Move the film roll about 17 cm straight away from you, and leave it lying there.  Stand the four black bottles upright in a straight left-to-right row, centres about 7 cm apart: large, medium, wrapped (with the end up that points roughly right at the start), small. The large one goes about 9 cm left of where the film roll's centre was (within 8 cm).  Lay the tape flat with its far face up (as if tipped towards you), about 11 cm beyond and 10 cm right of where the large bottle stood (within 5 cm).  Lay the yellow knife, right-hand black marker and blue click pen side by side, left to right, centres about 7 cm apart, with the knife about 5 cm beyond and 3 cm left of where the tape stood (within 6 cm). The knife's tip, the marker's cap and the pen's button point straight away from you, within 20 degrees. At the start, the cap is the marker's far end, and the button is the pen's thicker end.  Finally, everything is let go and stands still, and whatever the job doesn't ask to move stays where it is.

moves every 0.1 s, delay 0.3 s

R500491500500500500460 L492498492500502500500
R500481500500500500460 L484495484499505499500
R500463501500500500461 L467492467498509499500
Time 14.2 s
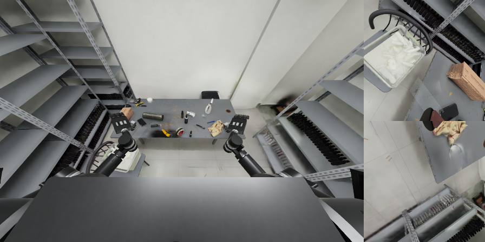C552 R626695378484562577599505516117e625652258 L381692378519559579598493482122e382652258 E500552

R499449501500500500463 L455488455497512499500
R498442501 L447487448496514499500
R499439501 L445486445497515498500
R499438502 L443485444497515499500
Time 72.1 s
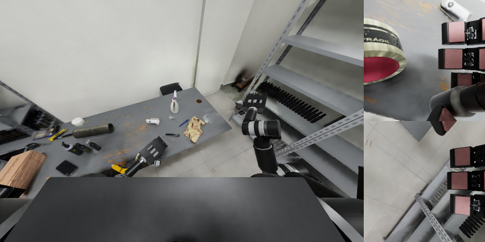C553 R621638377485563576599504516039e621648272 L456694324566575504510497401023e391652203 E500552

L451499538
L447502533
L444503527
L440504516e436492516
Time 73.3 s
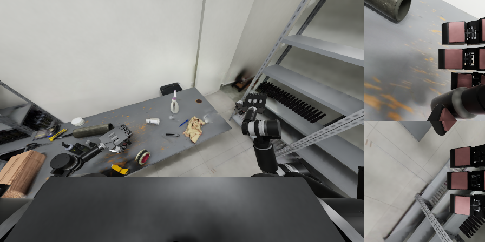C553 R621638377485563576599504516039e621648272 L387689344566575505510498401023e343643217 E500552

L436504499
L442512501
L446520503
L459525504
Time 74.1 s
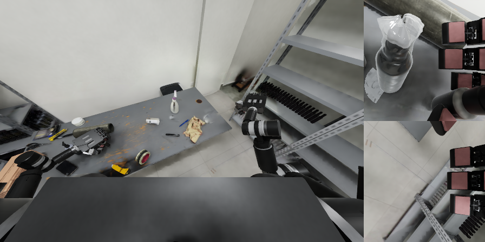C553 R621638377485563576599504516039e621648272 L338702344565576505510498401023e331637228 E500552

hold
hold
hold
L500500499500501500540
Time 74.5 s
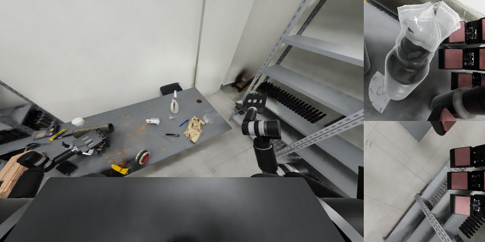C553 R621638377485563576599504516039e621648272 L336704345566575505510498401023e332637232 E500552

L500500499500501500540
L499500498500500500514
L500500497
L500500497
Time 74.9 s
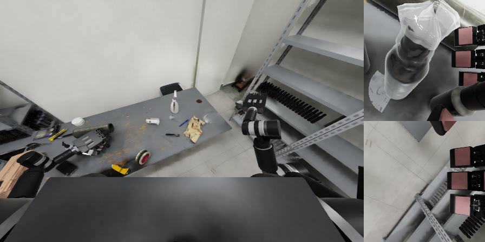C553 R621638377485563576599504516039e621648272 L336704345566575505510498400063e331637232 E500552

L500500498
hold
hold
hold
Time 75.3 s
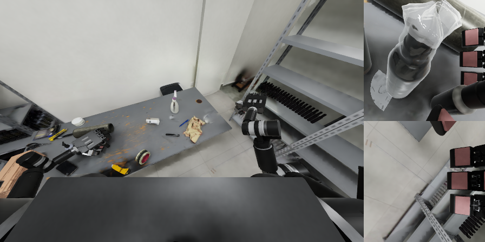C553 R621638377485563576599504516039e621648272 L336704344566575505510498401063e331637231 E500552

hold
L509497496498501498500
L517493493497501496500
L533486485496502494500
L547480479494503491500
L554478476492504490500
L557477476492504489500
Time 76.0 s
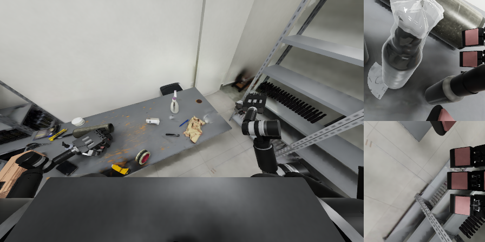C553 R621638377485563576599504516039e621648272 L342701342569572501509494401063e331637228 E500552

L557476475493503489500
L557477475492503489500
L558477475492504489500
L557477476493504489500e494492488
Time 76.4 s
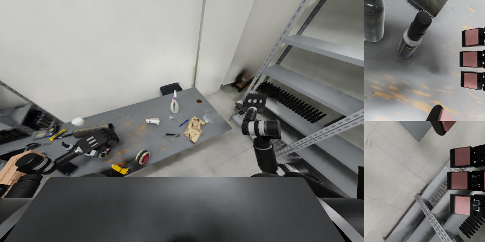C553 R621638377485563576599504516039e621648272 L368689331581557489501480402063e331634216 E500552

L557484475492504489500e497496491
L558491475492504489500
L556502477493503489500
L554511477493503489500
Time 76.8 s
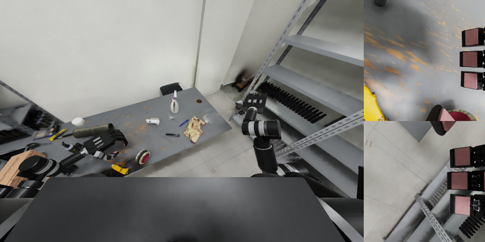C553 R621638377485563576599504516039e621648272 L393680320589540478491468406063e331633210 E500552

L540511483494503492500
L526508489496502495500
L512504495
L503501499
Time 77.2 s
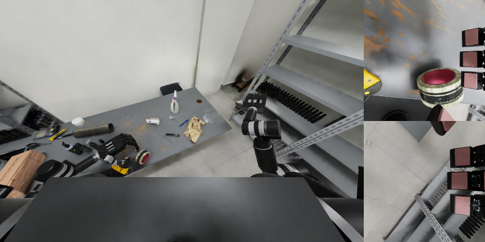C553 R621638377485563576599504516039e621648272 L413682312593525472483461409063e336636208 E500552

hold
hold
L500505500500500500540
L499510501500500500540
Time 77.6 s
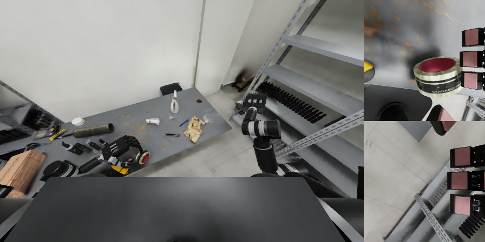C553 R621638377485563576599504516039e621648272 L418684310593521470481460411063e339638208 E500552

L498520502500500500527
L498528503500500500514
L498531503500501500505
L498532503
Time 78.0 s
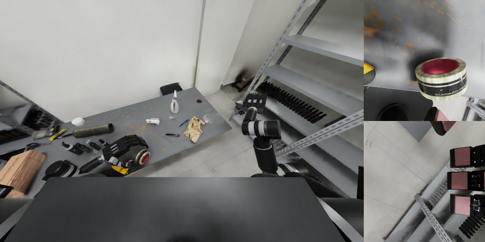C553 R621638377485563576599504516039e621648272 L417687310593522470481460410108e340640209 E500552

L499529504
L500526504
L500518503
L501510503
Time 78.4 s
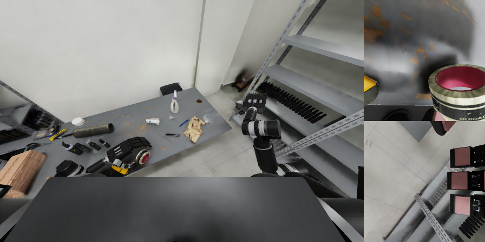C553 R621638377485563576599504516039e621648272 L416702312593522469480460411117e346644213 E500552

L501505502
hold
hold
hold
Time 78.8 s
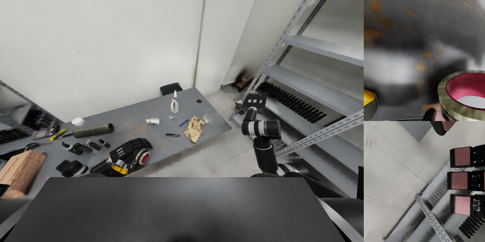C553 R621638377485563576599504516039e621648272 L416707313593522469480460411117e349646216 E500552

L501500500500500500467
L501500501500500499467
L501500502
L502499503
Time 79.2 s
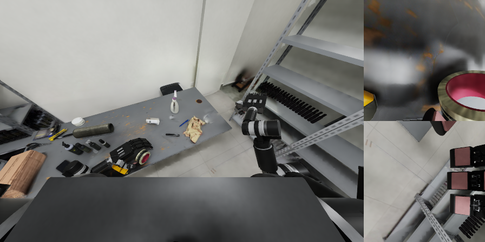C553 R621638377485563576599504516039e621648272 L417707313593522469480460411085e349647216 E500552

L501500502
hold
hold
hold
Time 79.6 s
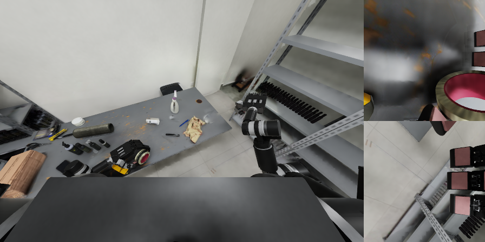C553 R621638377485563576599504516039e621648272 L417707314593521469480460411085e349647217 E500552

L502493506502502502500
L502486513505503504500
L504473526510506508500
L506463535513508510500
L506464544516509513500
L507470549517509515500
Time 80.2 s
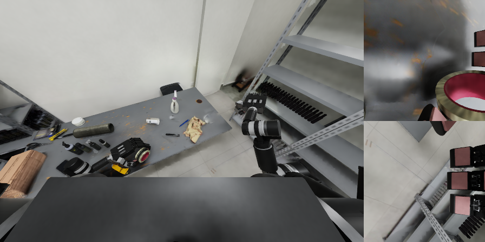C553 R621638377485563576599504516039e621648272 L418701319589530467478466409085e348647222 E500552

L508484555520511516500
L509498559521512517500
L511504562521512517500
L512506562522512517500
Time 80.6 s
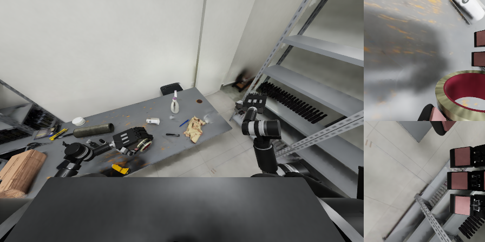C553 R621638377485563576599504516039e621648272 L421690340574557466469485406085e346646239 E500552

L512506562521512517500
L511507562521513518500e520485561
L510510557520512516500e521483556
L509513552517510515500
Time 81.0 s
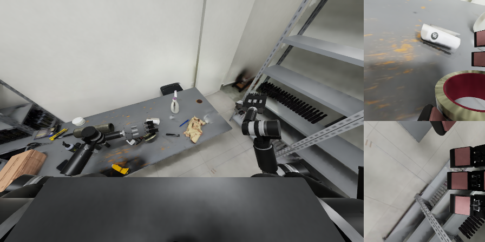C553 R621638377485563576599504516039e621648272 L425693366550584478453505412085e354645264 E500552

L508517533511506510500
L506519517506504505500
L504519503502502502500
L503516495
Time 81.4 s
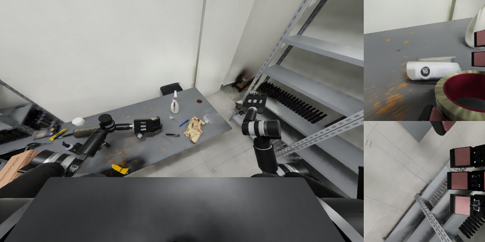C553 R622638377485563576599504516039e621648271 L429698386529595495440514422085e363640283 E500552

L502512494
L502508496
L501503498
hold
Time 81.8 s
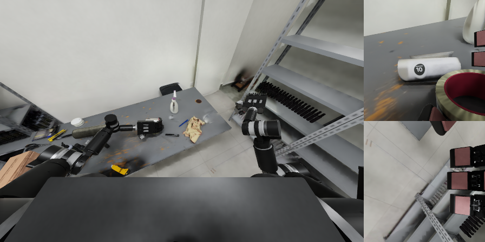C552 R621637378484563576599504517039e621647273 L430705387526596498438515423085e368638286 E500552

hold
hold
L499501501
L499501502
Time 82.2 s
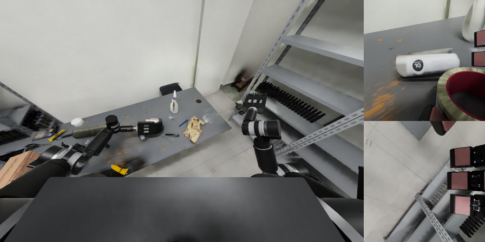C552 R621637378484563576599504517039e621647273 L430705386527596498438515423085e368638286 E500552

L500500505
L501500507
L501500509
L500501509
L500500509
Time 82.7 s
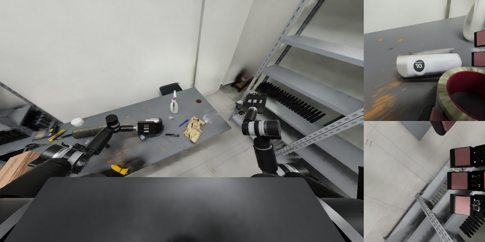C552 R621637378484563576599504517039e621647273 L430706388526596497438515423085e369637287 E500552

L501500508
L501500506
L500500504
L500500502
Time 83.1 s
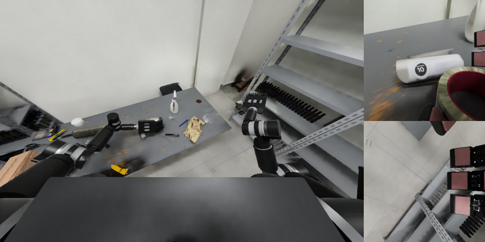C552 R621637378484563576599504517039e621647273 L430706392526596498438515423085e372634292 E500552

hold
hold
hold
L499500500500500500526
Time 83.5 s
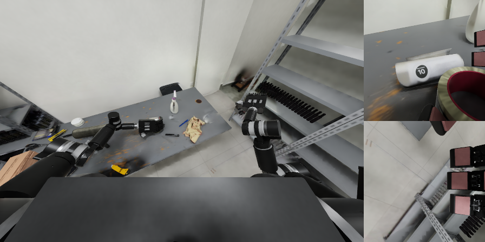C552 R621637378484563576599504517039e621647273 L430706393526596497438515423085e373633294 E500552

L499500500500500500526
L498500500500500500509
L497500499
L497500499
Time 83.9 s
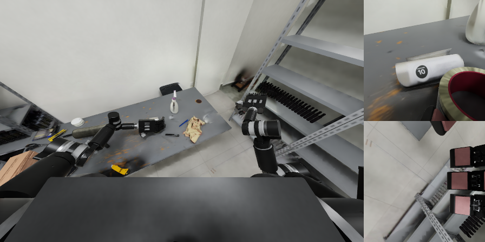C552 R621637378484563576599504517039e621647273 L430706393527596497438515423110e373633294 E500552

L498501499
hold
hold
hold
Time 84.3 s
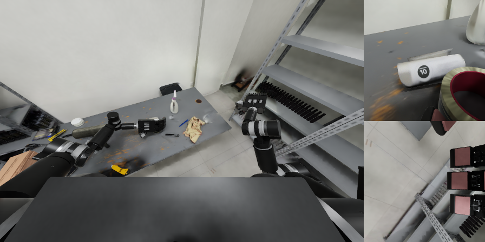C552 R621637378484563576599504517039e621647273 L429706392526596498438515423111e372633293 E500552

hold
L498490496499499499500
L496480491
L491467482499499497500
L488457474497498496500
L483468461496496494500
L479481451495496492500
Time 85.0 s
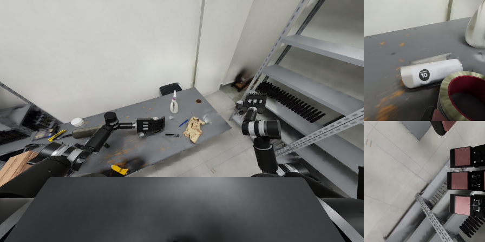C552 R621637378484563576599504516039e621647273 L428699389529596496439515422111e366636287 E500552

L475497441493495491500
L473507436493494490500
L473511433492494490500
L472512434491494490500e469495436
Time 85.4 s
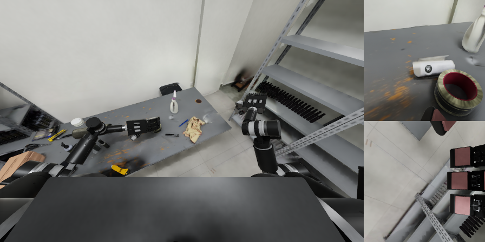C552 R621637378484563576599504517039e621647273 L420687368541591490447515417111e349641264 E500552

L473511434491494490500e472489439
L473511434491494490500
L473511434491494490500
L473511433491494489500
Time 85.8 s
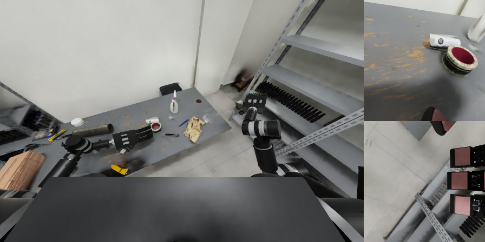C552 R621637378484563576599504517039e621647273 L410691344554583485455513412111e339642240 E500552

L474510433491494489500
L474510434491494490500
L475510437492495490500
L476510440492495490500
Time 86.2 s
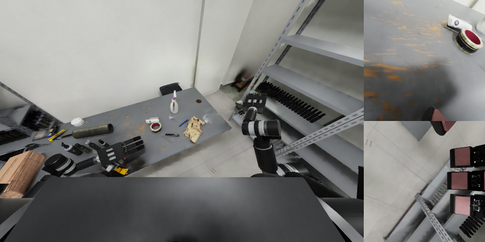C552 R621637378484563576599504517039e621647273 L397695312570569480466508406111e332634213 E500552

L482508456493496493500
L488505471495497496500
L495502487
L499501497
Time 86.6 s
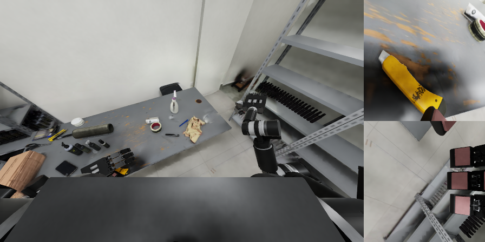C552 R620637378484563576598504517039e621647273 L388698289580556479474501404111e330627199 E500552

hold
hold
hold
L499503503500500500460
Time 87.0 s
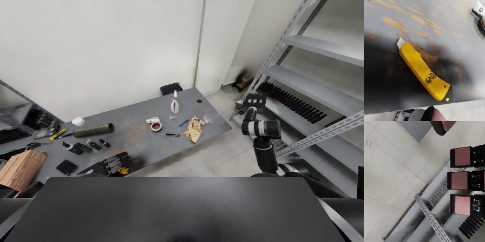C553 R621638377485563576599504516039e621648272 L387699286581555478474500403111e330626197 E500552

L498506505500500500460
L497511511501500500490
L496515515501500500485
L496516517
L496517518
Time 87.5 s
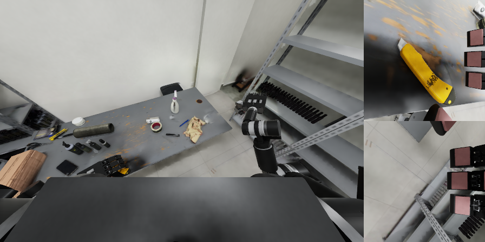C553 R621638377485563576599504516039e621648272 L386701287581555478474500403062e330628199 E500552

L497517514
L498516510
L499512505
L500508503
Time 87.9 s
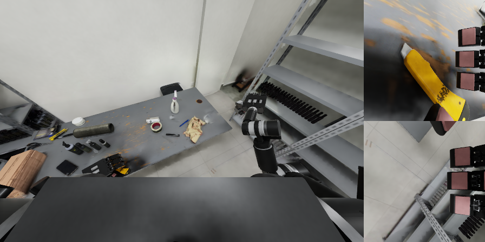C553 R621638377485563576599504516039e621648272 L384709294581555479474501403056e333634207 E500552

L500504501
hold
hold
hold
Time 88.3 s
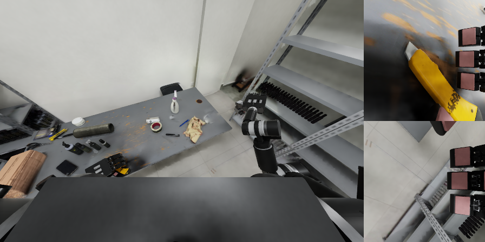C553 R621638377485563576599504516039e621648272 L384713296581555479474501403056e335637211 E500552

L500501500
L500502500500501500500
L500502500
L500502500
L500503500
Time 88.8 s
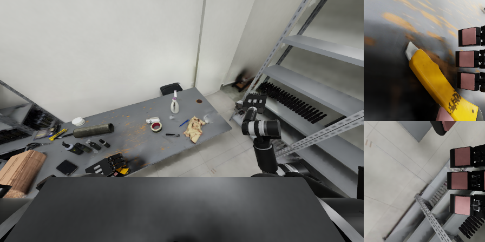C553 R621638377485563576599504516039e621648272 L384713296581555478474501404056e335638212 E500552

L500500500
L500500500
hold
hold
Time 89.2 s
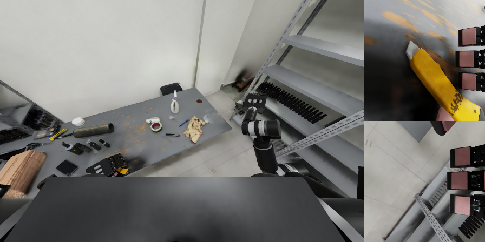C553 R621638377485563576599504516039e621648272 L384714296581555478473501404056e336638213 E500552

hold
hold
L500500501500500500471
L501500502500500500471
L501500502
